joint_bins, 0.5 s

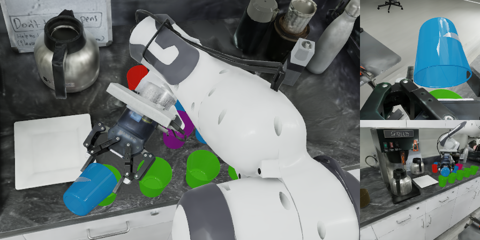R joints -5 37 1 -91 39 70 32, 483 140 142, -66 66 -36, 71 70 -1, 73. Camera 178 164 854, 49 -26 -83, -24 -96 15

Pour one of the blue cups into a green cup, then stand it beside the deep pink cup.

123 138 131 137 134 117 130 97
